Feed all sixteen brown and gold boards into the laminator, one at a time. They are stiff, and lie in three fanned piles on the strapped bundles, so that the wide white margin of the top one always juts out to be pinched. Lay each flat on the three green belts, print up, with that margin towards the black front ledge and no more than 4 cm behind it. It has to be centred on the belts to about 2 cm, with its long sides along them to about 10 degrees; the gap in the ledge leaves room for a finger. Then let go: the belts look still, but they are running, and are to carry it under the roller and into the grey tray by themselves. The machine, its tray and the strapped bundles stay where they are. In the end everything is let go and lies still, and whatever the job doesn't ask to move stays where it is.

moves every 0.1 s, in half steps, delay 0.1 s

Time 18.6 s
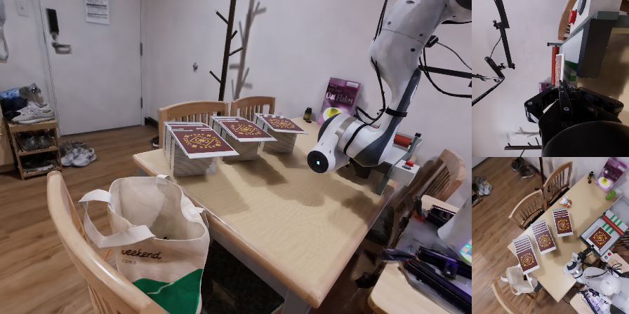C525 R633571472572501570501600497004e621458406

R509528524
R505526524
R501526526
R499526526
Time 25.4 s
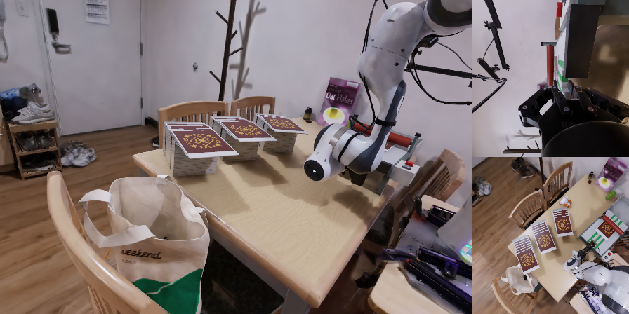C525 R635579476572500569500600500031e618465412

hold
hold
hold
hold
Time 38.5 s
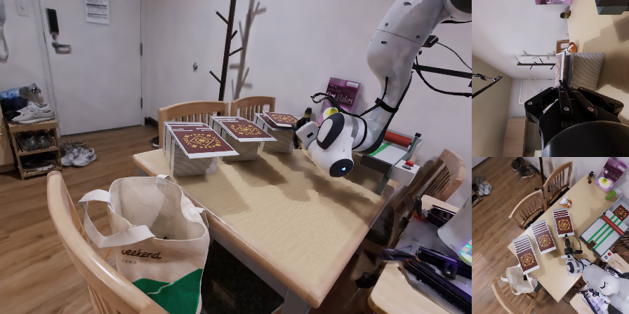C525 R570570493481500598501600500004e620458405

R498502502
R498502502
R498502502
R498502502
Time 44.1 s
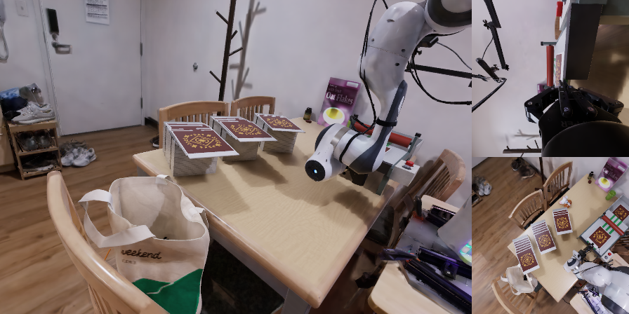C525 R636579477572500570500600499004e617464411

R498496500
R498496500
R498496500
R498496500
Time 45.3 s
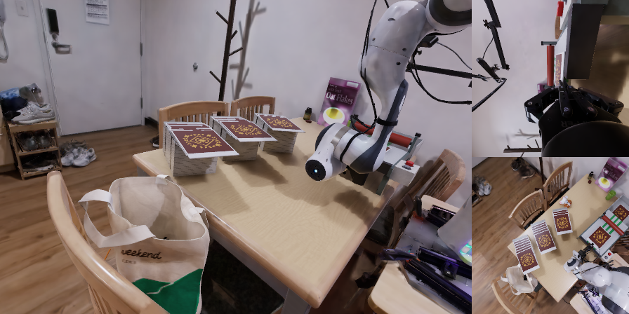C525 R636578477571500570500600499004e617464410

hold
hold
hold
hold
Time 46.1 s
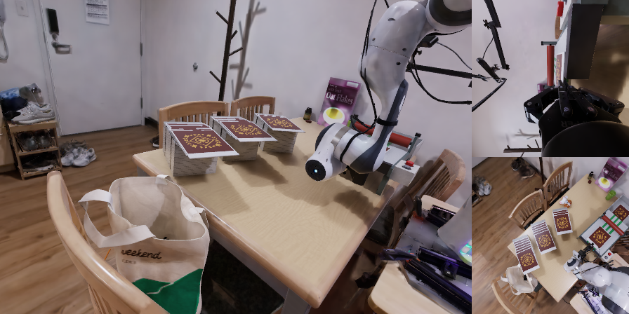C525 R636578477571500570500600499015e617464410

R500502500500502500516
R500502500500502500508
hold
hold
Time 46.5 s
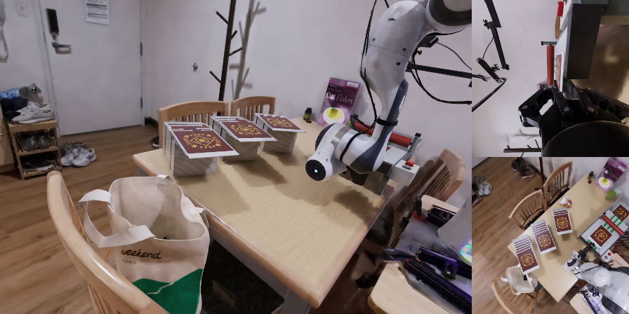C525 R636578477571500570500600499031e617464410

hold
hold
hold
hold
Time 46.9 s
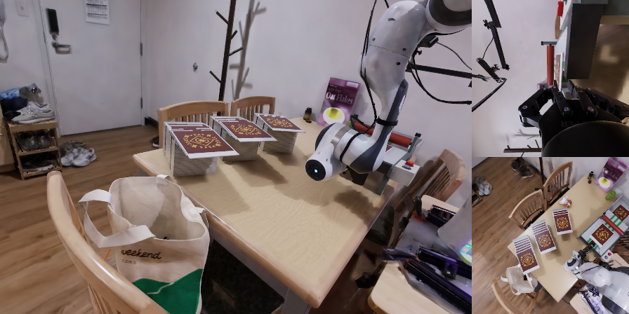C525 R636578477572500570500600499032e617464410

hold
hold
hold
hold
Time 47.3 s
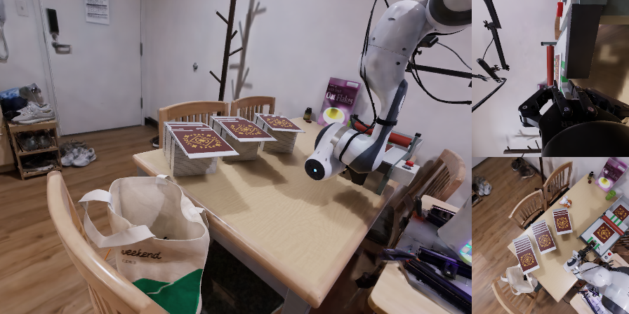C525 R636578477572500569500600500032e617464410

hold
hold
hold
hold
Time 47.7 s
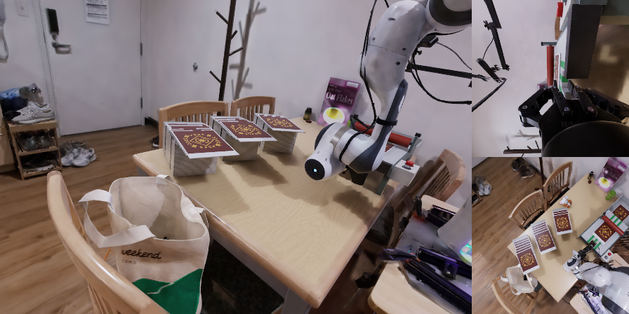C525 R636578477572500569500600499032e617464410

hold
hold
hold
hold
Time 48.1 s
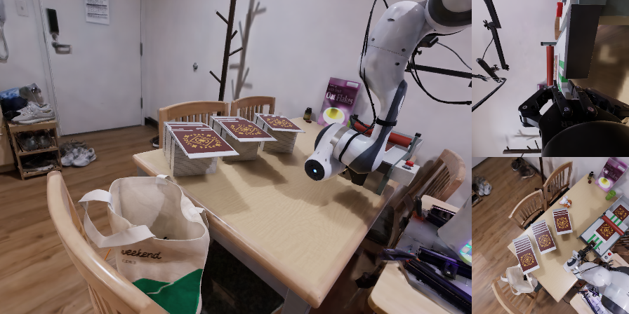C525 R636579477572500569500600499032e617464411

hold
hold
hold
hold
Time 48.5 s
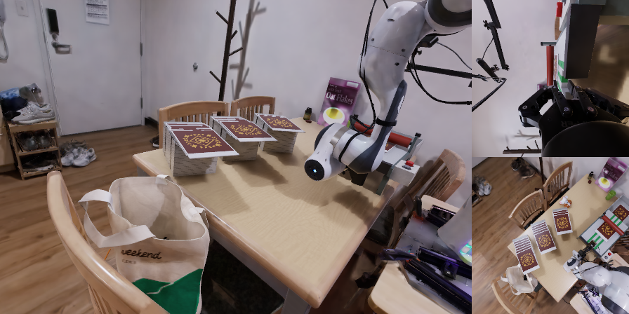C525 R636579477572500569500600499032e617464411

hold
hold
R489490489
R479484479
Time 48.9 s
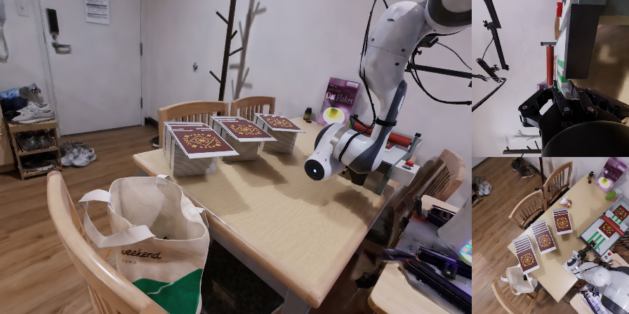C525 R636579477572500569500600499032e617464411

R464464464
R450446450
R434434453500486498500
R424430462498476500500
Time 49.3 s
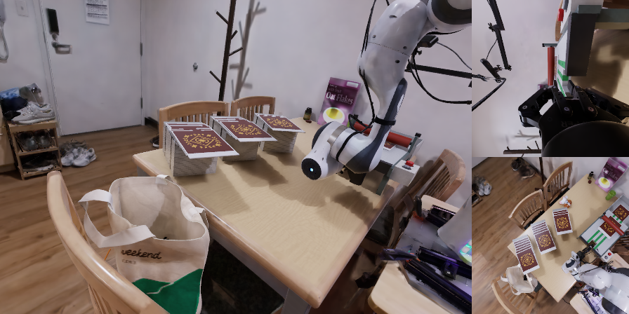C525 R631576473573500569500600499032e617463408

R421438480498464500500
R424446494498454500500
R425458512498446498500
R425470520498444498500
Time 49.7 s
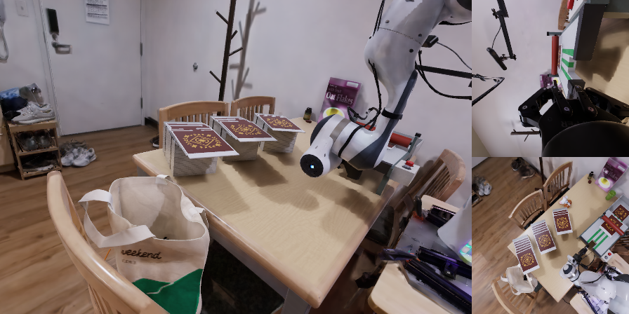C525 R619570471562501579501600499032e618458402

R425484524496442500500
R421492526494442500500
R419496528494442500500
R418500530496444500500
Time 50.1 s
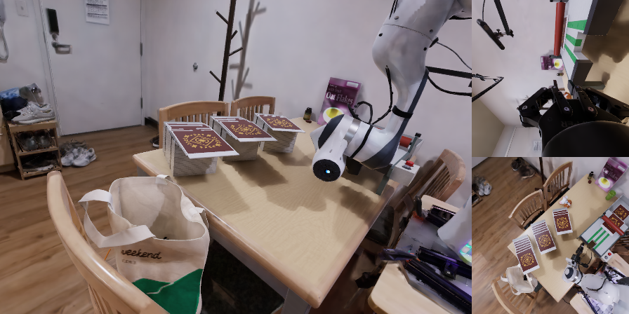C525 R605568476536500593503600499032e620455400

R418504532496444500500
R420508532496446502500
R420514532498448504500
R422518530498448506500
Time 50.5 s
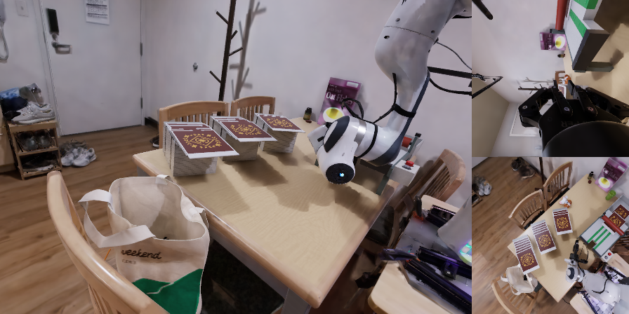C525 R592568483512500599504600500032e621455401

R422524530498452506500
R425532528496454506500
R445530517496466506500
R447532515496474506500
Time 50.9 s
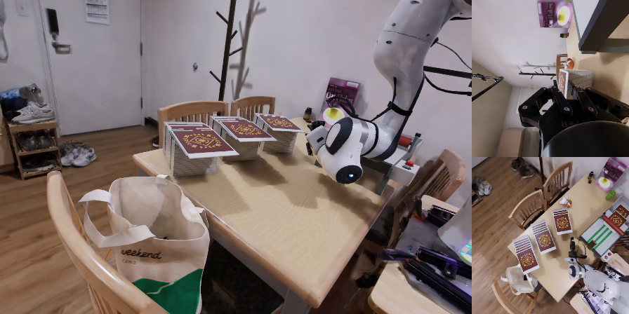C525 R582570488491499600504600501032e620456403

R449532514496478506500
R447532515496480506500
R453530514496482506500
R459528512496486504500
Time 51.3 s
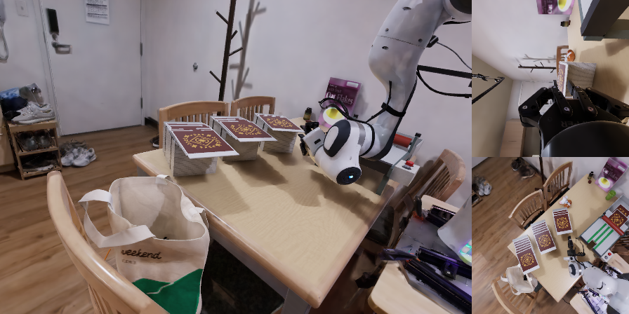C525 R577572490484498599503600502032e619458404

R465526510496488504500
R468524506494492504500
R470524507494492504500
R472524505494492504500
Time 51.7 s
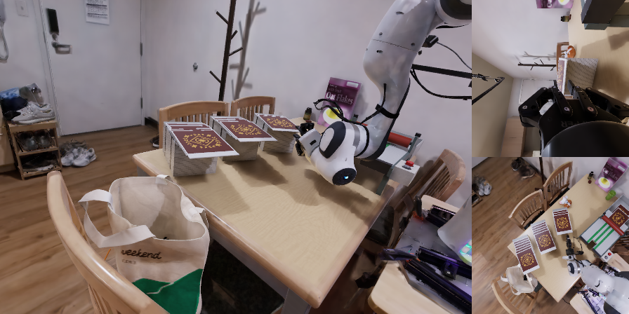C525 R573574492482498598502600502032e617461406

R472522505494492504500
R476522503494492502500
R480520501496494502500
R484516499496494502500
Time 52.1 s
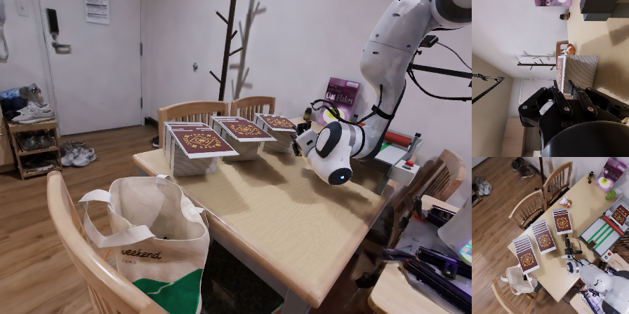C525 R571575493482498598501600502032e616462406

R486516497496494502500
R488514497496494502500
R490512496496494502500
R490510496496494502500
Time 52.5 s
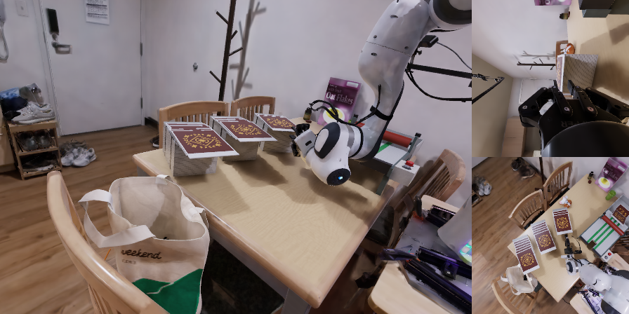C525 R570576493481498598502600502032e616463407

R494508498496496502500
R498504500
hold
hold
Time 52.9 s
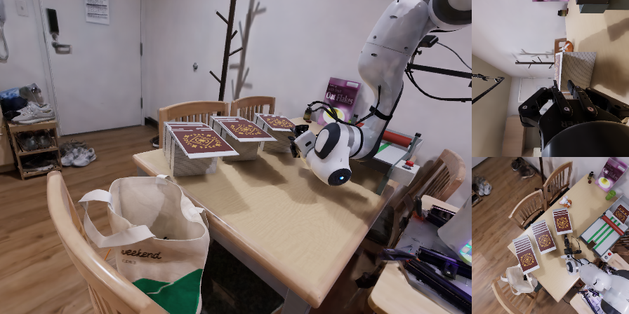C525 R569577493479500598501600500032e616463407

hold
hold
hold
hold
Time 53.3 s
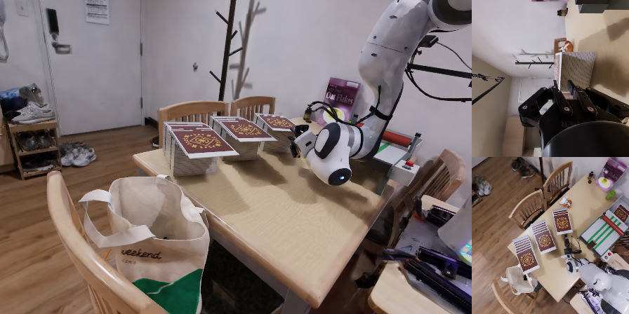C525 R569577493479500598501600500032e616463407

hold
hold
hold
hold
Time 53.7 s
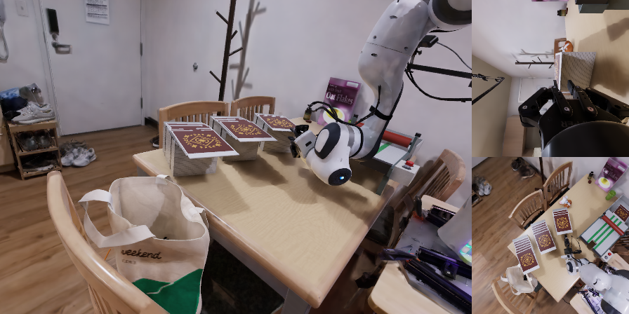C525 R569577493479500598501600500032e616463407

hold
hold
hold
R495498518
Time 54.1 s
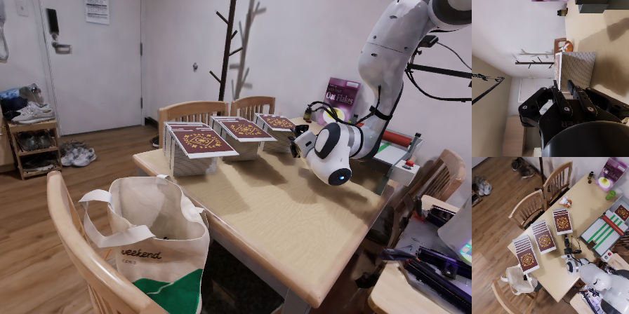C525 R569577493479500598501600500032e616463407

R490498536
R488498547
R489500552
R492504536
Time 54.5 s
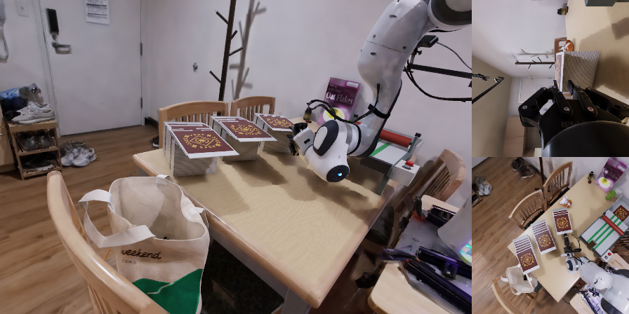C525 R568576498479500598500600500032e616463408

R493508520
R494512508
R492512502
R494510502
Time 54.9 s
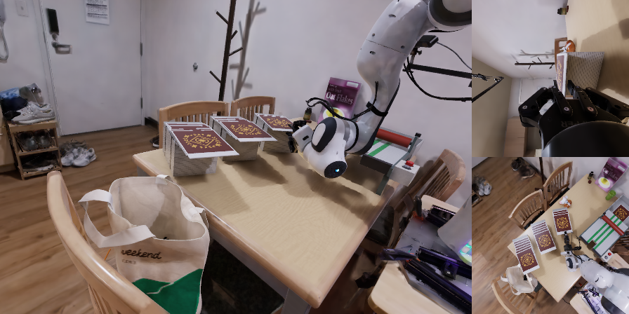C525 R568576501479500598499600500032e617463409

R494508502
R496502500502498498469
R498500500502498500469
R500496498502500500472
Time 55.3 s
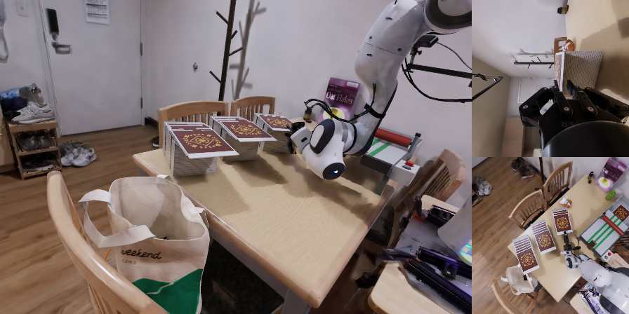C525 R567577501478500598501600500019e616465410

R502494500502500500481
R502494500502500500490
R502496500
R502496498
